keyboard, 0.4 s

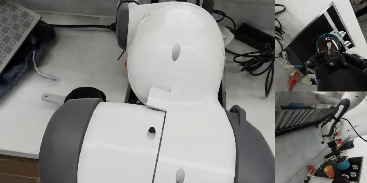R 99 654 604, -1 100 0, -71 -1 -70, 28. Camera 758, 0 76 65, 100 1 0

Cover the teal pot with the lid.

> r1 x28
